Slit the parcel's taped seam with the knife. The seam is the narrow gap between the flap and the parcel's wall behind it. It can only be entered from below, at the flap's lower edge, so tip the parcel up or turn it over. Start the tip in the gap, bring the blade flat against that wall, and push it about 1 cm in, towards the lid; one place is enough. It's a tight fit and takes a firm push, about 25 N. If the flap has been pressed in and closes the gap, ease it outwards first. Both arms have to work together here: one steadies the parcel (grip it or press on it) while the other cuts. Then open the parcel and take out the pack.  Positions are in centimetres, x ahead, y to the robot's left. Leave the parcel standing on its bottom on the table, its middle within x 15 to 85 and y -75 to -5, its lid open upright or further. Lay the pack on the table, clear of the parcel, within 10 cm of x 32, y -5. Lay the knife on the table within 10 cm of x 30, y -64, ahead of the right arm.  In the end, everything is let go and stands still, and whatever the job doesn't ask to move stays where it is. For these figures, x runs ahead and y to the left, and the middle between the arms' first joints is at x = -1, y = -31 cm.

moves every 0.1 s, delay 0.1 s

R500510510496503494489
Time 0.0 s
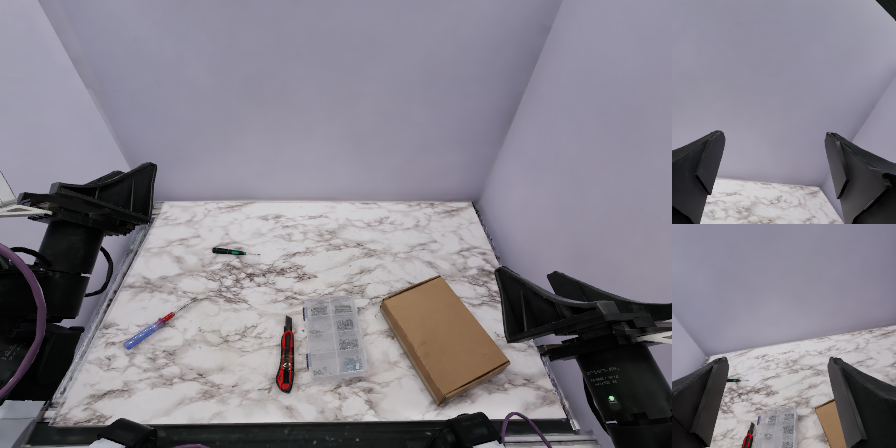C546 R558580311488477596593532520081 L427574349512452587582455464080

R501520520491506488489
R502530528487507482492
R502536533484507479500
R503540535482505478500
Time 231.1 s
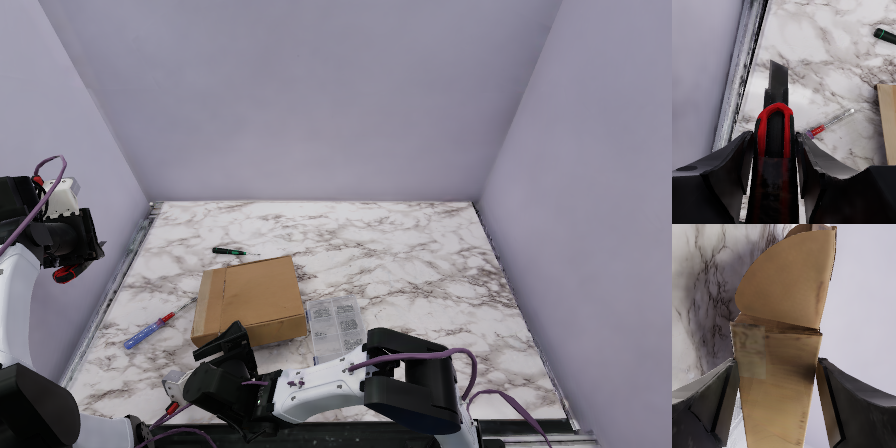C546 R447677336452541577486409540059 L372641365480569570596500528032

R503503498
R503503498
R503503499
R503503500
R502503501
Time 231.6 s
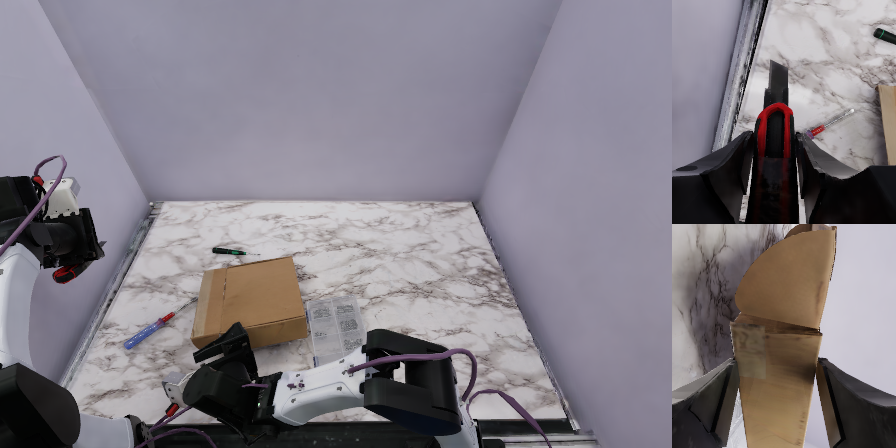C546 R448677335452541578487409539059 L372641365480569570596500528032

R502503501
R502502501
R502502501
R501503501
R501502500
R501502500
R501502500
R501502500
R501503500
R496503504502502500490
R491504509505504500490
R485508514507507500490
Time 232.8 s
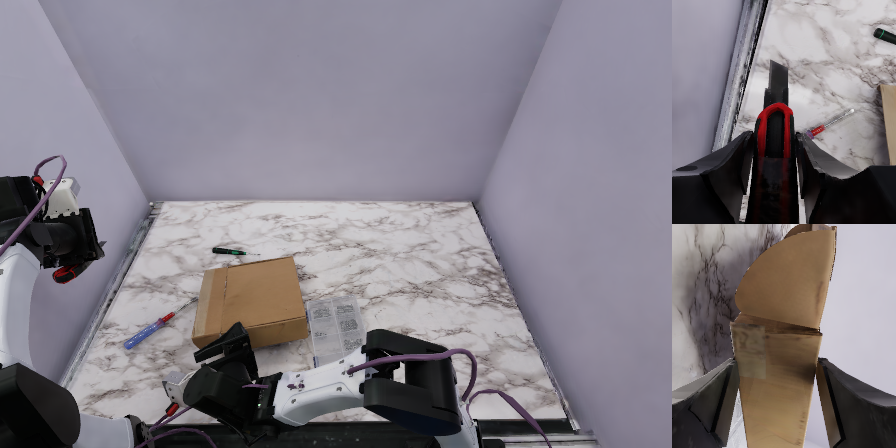C546 R448677336453540579488409539059 L372641365480569570596500528032

R479509519509509501490
R478509521510508503490
R480509520511506503490
R484504516509503502490
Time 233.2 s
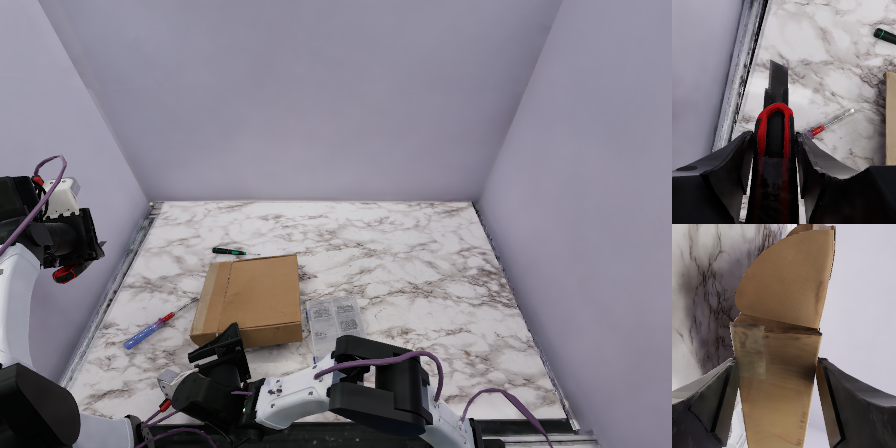C546 R443684339461533586491406532059 L372641365480569570596500528032

R486503515509502502490
R488501514508501502490
R489501514508500502490
R489499513508500502490
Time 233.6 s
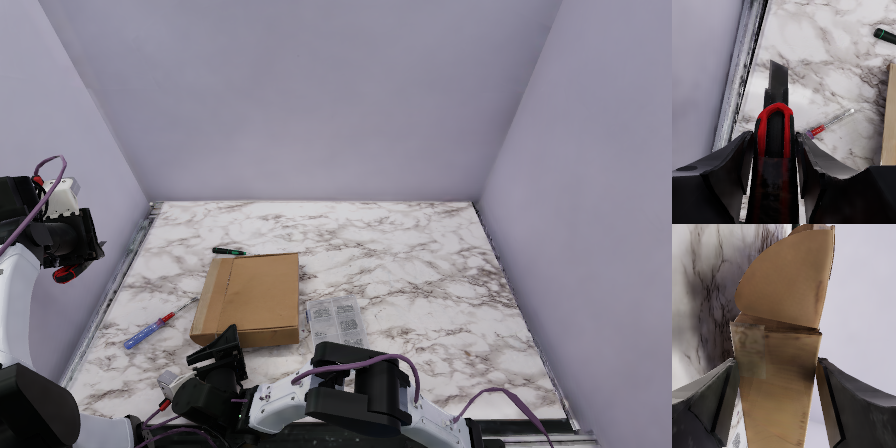C546 R442687341463527589493404526059 L372641365480569570596500528032

R490497512507499501490
R491497511507499501490
R491497510507499501490
R491496509507499501490
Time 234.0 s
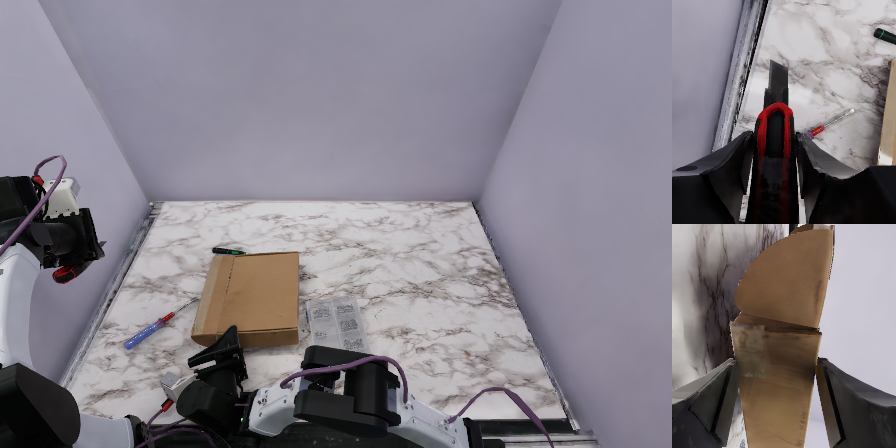C546 R441690342464523590494403522059 L372641365480569570596500528032

R492494508506499501490
R492491507505498501490
R492489507504498501490
R493488507503498501490
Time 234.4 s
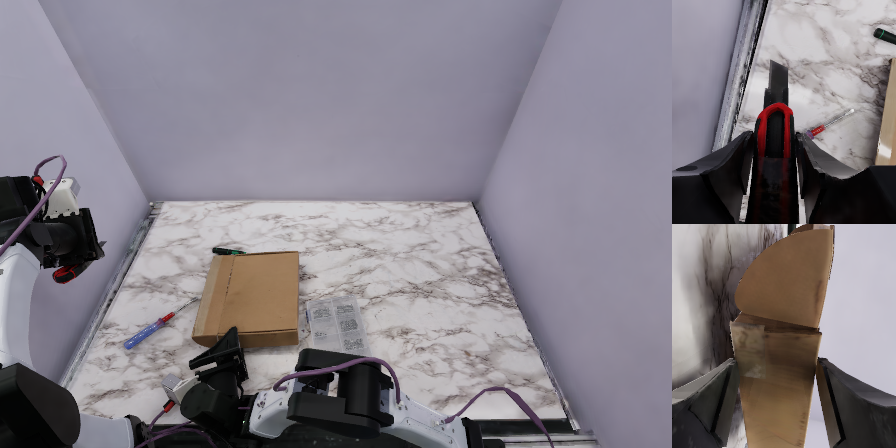C546 R441692343464520591495402519059 L372641365480569570596500528032

R493488506503498501490
R493489506503498500490
R492489505503498500490
R493491503503498499490
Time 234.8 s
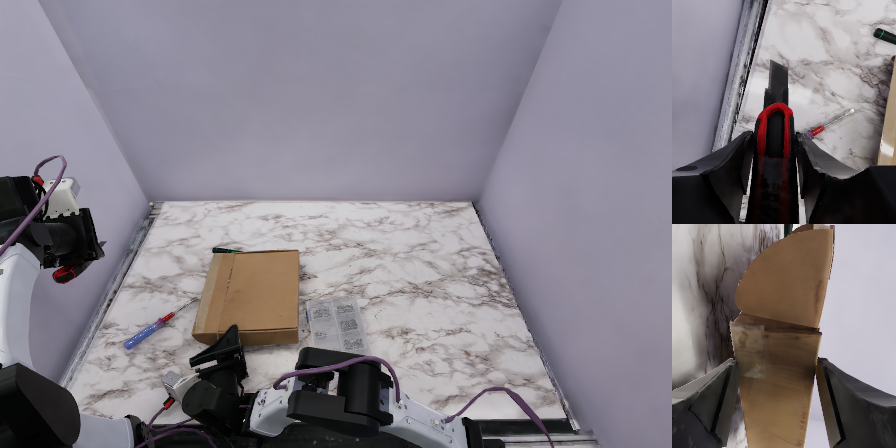C546 R441691344464519591496402518059 L372641365480569570596500528032

R493492501
R495495500
R497497499
hold
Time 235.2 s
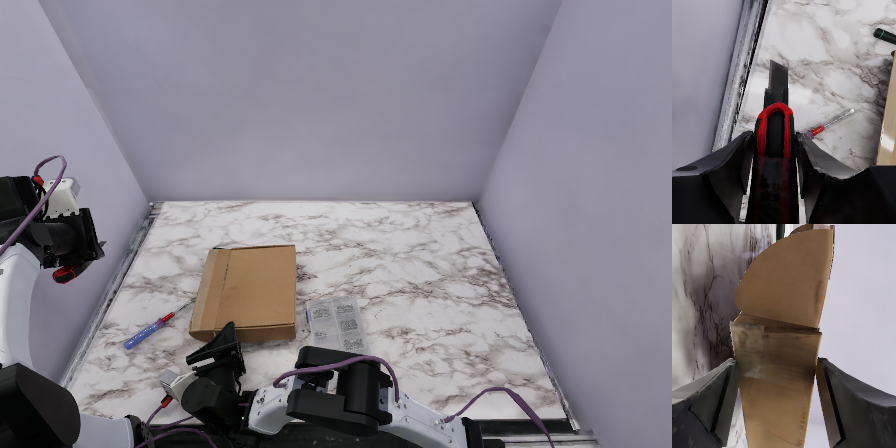C546 R439689344462517591495401516059 L372641365480569570596500528032

hold
hold
hold
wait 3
R501501500499500500521
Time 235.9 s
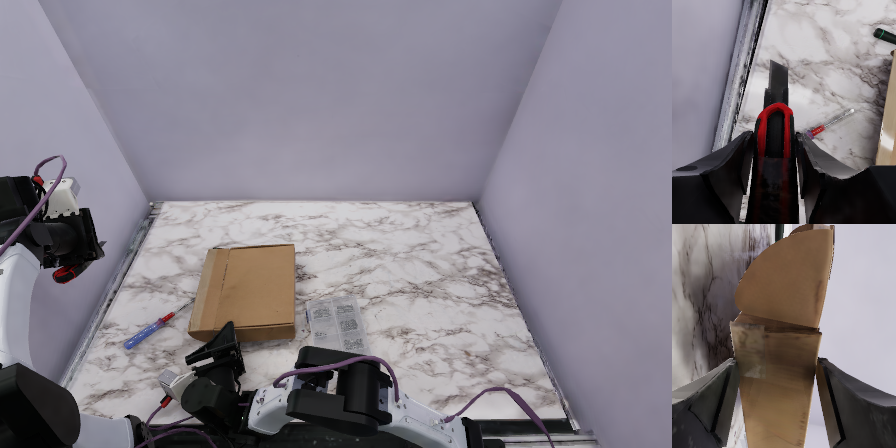C546 R439689344462517591495401516059 L372641365480569570596500528032

R501501500499500500521
R501501500499500500520
hold
hold
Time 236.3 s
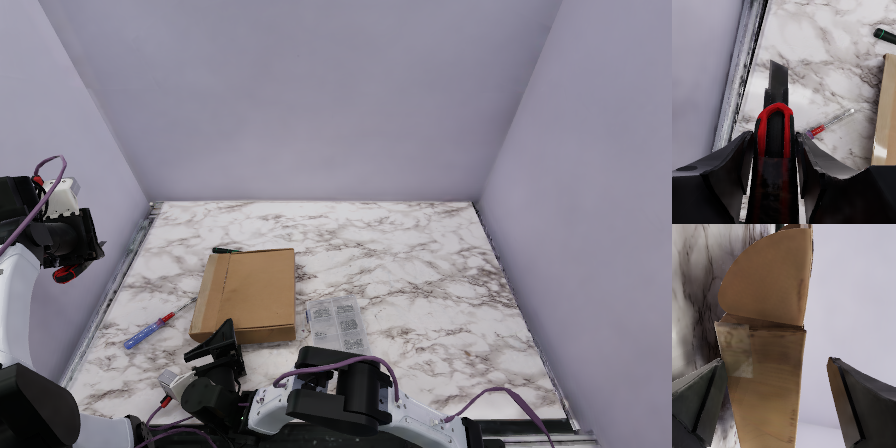C546 R439689344462517591495401516079 L372641365480569570596500528032

hold
hold
R499504502494501496500
R497507504489501492500
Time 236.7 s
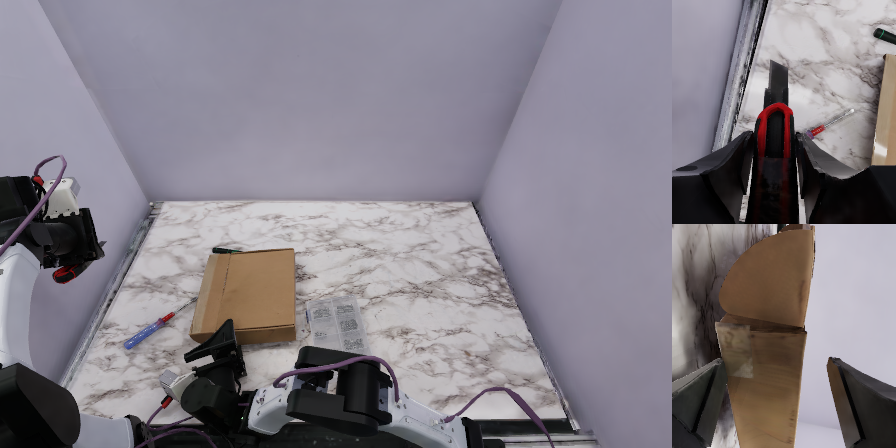C546 R439690344463518591493402517079 L372641365480569570596500528032

R496510506482502490500
R497509507477502490500
R501509506475503490500
R505509505475504490500
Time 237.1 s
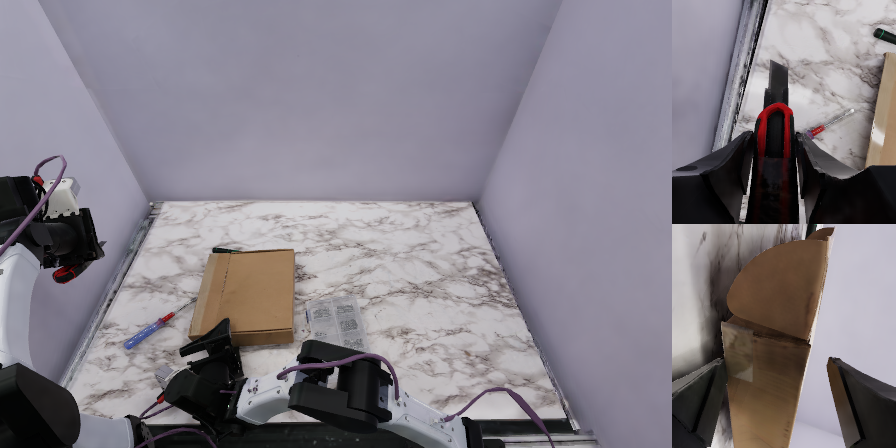C546 R436694347467537587485407534079 L372641365480569570596500528032

R508508502476504491500
R509510500478504491500
R510512488482503492500
R511514479486502492500
